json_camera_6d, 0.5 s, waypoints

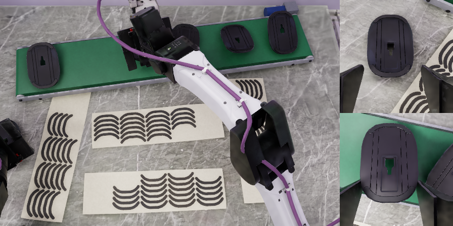R -62 -161 901, -29 -35 89, 93 -33 17, 79. L -399 85 808, -39 -41 82, 86 -49 17, 85. Camera 863, 2 -39 -92
{"right": {"position": [-0.062, -0.161, 0.901], "rotation": [-0.231, -0.876, -0.422, 0.929, -0.328, 0.171], "gripper": 0.079}, "left": {"position": [-0.399, 0.085, 0.808], "rotation": [-0.335, -0.772, -0.540, 0.857, -0.488, 0.167], "gripper": 0.085}}

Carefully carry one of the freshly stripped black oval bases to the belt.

{"right": {"position": [-0.068, -0.156, 0.912], "rotation": [-0.233, -0.874, -0.426, 0.933, -0.324, 0.153], "gripper": 0.065}, "left": {"position": [-0.401, 0.091, 0.813], "rotation": [-0.318, -0.794, -0.518, 0.858, -0.473, 0.198], "gripper": 0.086}}
